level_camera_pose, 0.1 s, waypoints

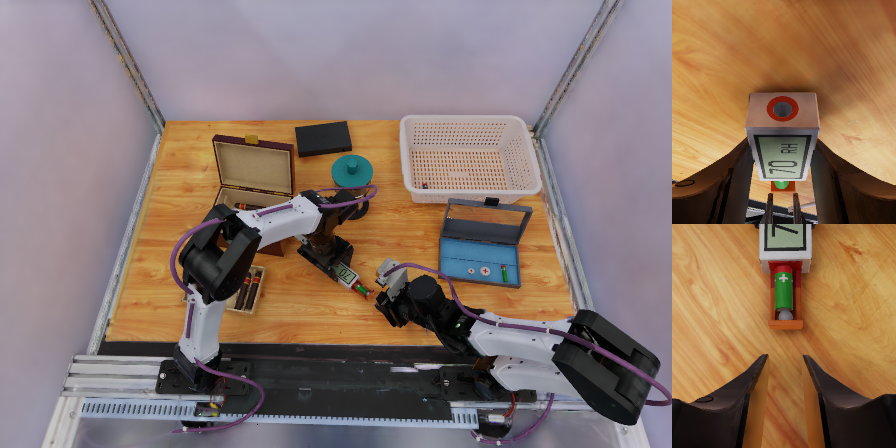R 92 941 341, -65 54 54, 64 0 77, 24. L -8 955 426, 7 100 -2, 64 -3 77, 40. Camera 976, -1 86 50, 100 2 0
R523735335435554554564500577024 L498739357507600498564497577040

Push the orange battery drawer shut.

R521733336433550555564500577024 L494742355499600495564505577000
